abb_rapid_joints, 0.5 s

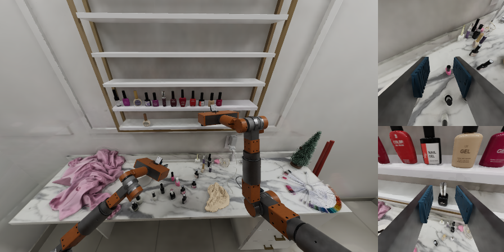R joints 147 -103 -98 -99 -3 86 1, 647 -112 501, 92 20 -34, 21 -98 -1, 34. L joints -103 -83 139 -117 9 75 -23, 553 150 204, 71 -31 -63, -46 -88 -8, 34. Torso joints 327. Base. Camera 56 0 811, 84 -1 -55, -1 -100 0
T_ROB_R: MoveAbsJ [146.6,-102.7,-97.6,-98.7,-2.7,86.0,1.0], vmax, fine, tool0;
T_ROB_R: g_MoveTo 33.6;
T_ROB_L: MoveAbsJ [-103.2,-82.6,139.3,-116.6,8.9,74.6,-23.4], vmax, fine, tool0;
T_ROB_L: g_MoveTo 33.9;
Set_torso [327.0];
Set_base [0.0,0.0,0.0];

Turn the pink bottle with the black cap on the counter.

T_ROB_R: g_MoveTo 34.1;
T_ROB_L: MoveAbsJ [-101.6,-77.2,139.6,-106.4,-3.1,61.4,-20.8], vmax, fine, tool0;
